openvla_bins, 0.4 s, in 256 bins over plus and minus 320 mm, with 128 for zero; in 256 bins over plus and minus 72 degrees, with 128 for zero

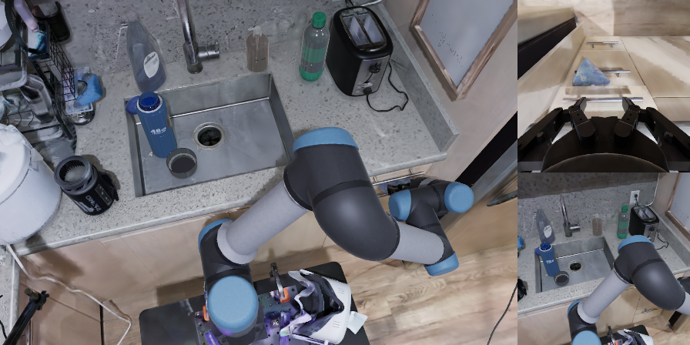R 458 40 1300, -15 -8 99, -97 21 -13, 72. Camera 1251, 0 -49 -87

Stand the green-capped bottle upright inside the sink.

114 103 87 137 142 93 217
